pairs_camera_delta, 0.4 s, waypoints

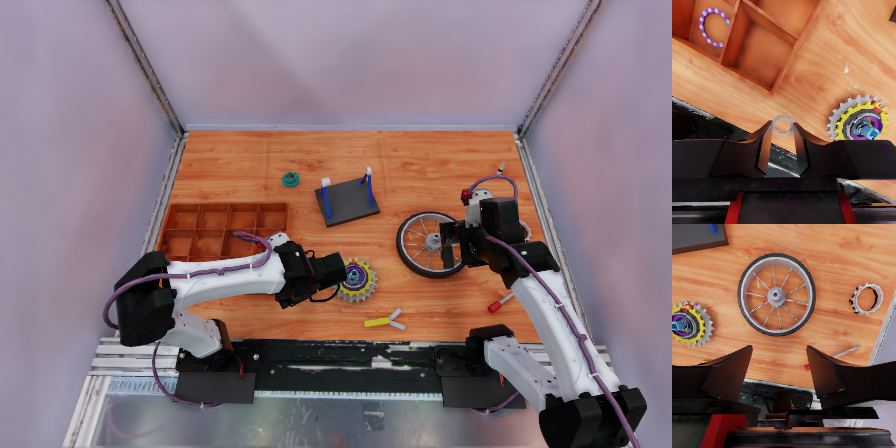R 293 64 871, -9 -13 99, 99 -15 7, 87. L -102 164 903, -23 7 97, 87 -43 24, 35. Camera 936, -2 -51 -86

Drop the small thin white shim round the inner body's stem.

R: position x=+0 y=+0 z=+0 rotation rx=+0.1 ry=+0.0 rz=+0.0 grip=+1 | L: position x=+104 y=-49 z=+4 rotation rx=-0.3 ry=-1.7 rz=-2.3 grip=-35
